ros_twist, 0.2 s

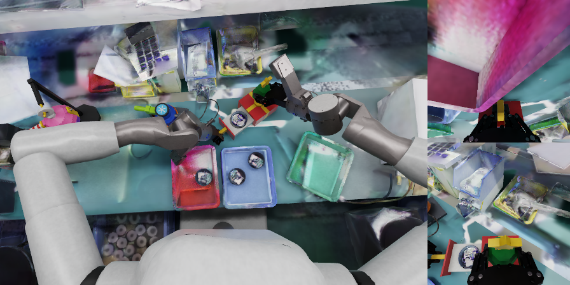R 509 -134 154, 60 45 -66, 61 -79 1, 50. L 397 14 39, 26 -33 -91, 79 61 0, 12. Camera 138 3 855, 27 4 -96, 1 -100 -4

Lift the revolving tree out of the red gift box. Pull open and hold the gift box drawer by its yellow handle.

right_twist: {linear: {x: 0.001, y: -0.001, z: -0.013}, angular: {x: 0.00, y: 0.00, z: 0.00}}
right_gripper: {position: 0.007}
left_twist: {linear: {x: 0.002, y: 0.002, z: 0.000}, angular: {x: -0.01, y: 0.02, z: 0.00}}
left_gripper: {position: 0.000}
